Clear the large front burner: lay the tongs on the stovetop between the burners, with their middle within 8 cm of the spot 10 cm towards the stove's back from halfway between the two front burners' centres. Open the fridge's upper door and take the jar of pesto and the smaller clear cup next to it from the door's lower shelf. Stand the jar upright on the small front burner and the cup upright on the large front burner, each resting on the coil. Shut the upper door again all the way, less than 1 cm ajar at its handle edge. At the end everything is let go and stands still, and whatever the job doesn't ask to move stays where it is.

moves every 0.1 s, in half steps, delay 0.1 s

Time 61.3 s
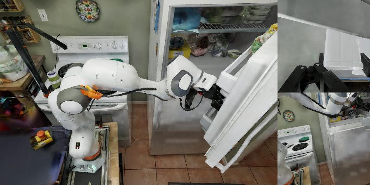C546 R607638361580553471532503595063e442600353

hold
R499486504493500493490
R495470507485500486490
R492460510480502481490
R486456513480502479490
R482458511480502479490
R477458510480504479490
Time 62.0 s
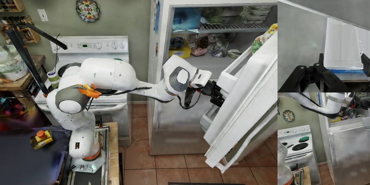C546 R606632364586539467531512594063e440600353

R475456510480506479490
R473454511480506477490
R472450515480506479490
R469446518482504481490
R462448525492504491490
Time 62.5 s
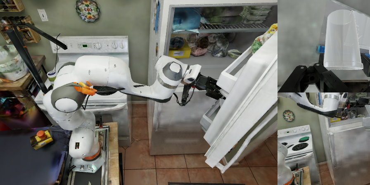C546 R602624368590523463533521592063e435599354

R455450530502504498490
R444458540512506510490
R434466550520506521490
R430478555530504531490
R433486556535502539490
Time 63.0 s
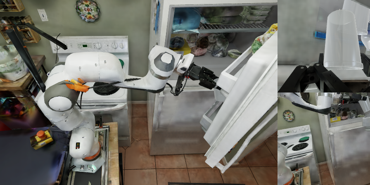C546 R592616377588530464533514593063e429599354

R442490551535502539490
R451494547533500539490
R460498539526496532490
R466502536521494525490
R456512538513486518490
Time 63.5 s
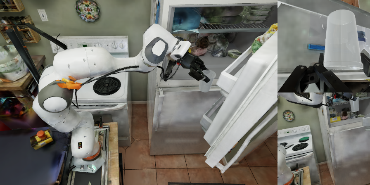C546 R582614385581552472532502595063e422599352

R441520545506480513490
R412542556504468511490
R388562566502460510490
R369582574503452508490
R357596578503448506490
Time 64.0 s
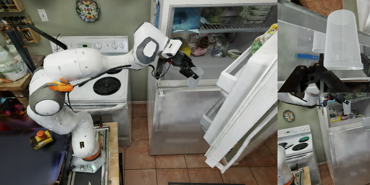C546 R570618396581556485517502598063e415600348

R355606578505444505490e394536425
R356610580505442505490e407540421
R360610581503442506490
R362606583503442504490
R363602589505440503490
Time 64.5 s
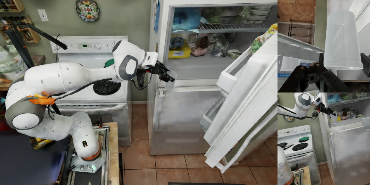C546 R545638413581558512484503599063e399605337

R366598592505440505490
R368594596505440505490
R371590600505440505490
R372584603505440505490
R372580605505440505490
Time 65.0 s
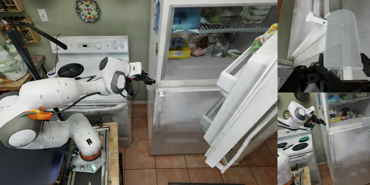C546 R518659433569559542446503584063e398609324

R373574609503440506490
R375570613503442504490
R377566619503442504490e586466517
R379566622501442504490
R380564626501444504490
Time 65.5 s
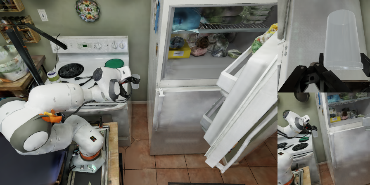C546 R491673453549559565419502559063e407607321

R380560628499444504490
R379556631499446504490
R377550633498446502490
R376542637498448502490
R374540640498450500490
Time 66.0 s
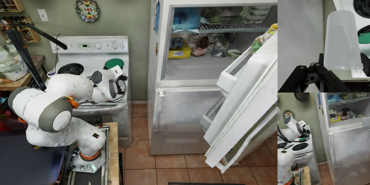C546 R464684473523560577404500528063e421601333

R372538638500452500490
R369538636500456500490
R374538625500462500490
R378536617500466500490
R403536596500474500490
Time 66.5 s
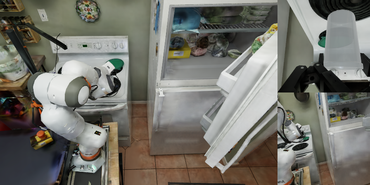C546 R438691491501561579400500501063e429599351

R425536580500482500490
R455552559502490500490
R477568545502494500490
R496572533
R506572525
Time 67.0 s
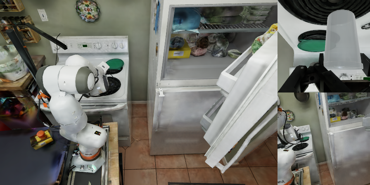C546 R427700498495562578400500493063e430600365

R512560520
R509548519
R507530517
R507516515
R505508515
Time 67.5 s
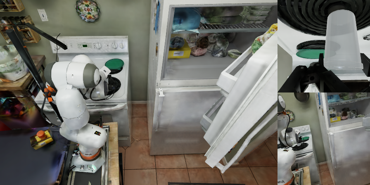C546 R428708499494562578400500493063e432602374

R505502515
R505502515
R505502515
R503504516
R500504514
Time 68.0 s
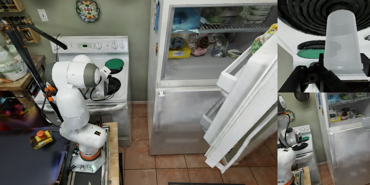C546 R429708499495561579400500493063e432603375

R498502513
R497500509
R499498504
R500498500
hold
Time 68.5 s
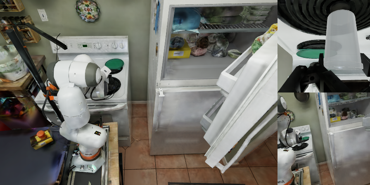C546 R428709501495561579400500493063e433603376

hold
R501500496
R501500496
R501500496
R501500496
R503500495
R503500495
R501500496
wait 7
R500496500500500500519
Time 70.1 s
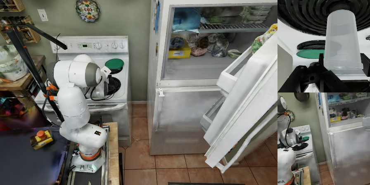C546 R428709501495561579400500493063e433603376

R500496500500500500519
R500496500500500500519
R500498500500500500511
hold
hold
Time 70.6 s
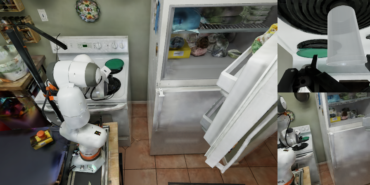C546 R428708501495561579400500493082e432603375

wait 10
R501484484
R503468469
R505444446
R510428429
R514430429498508498500
R517438432498512498500
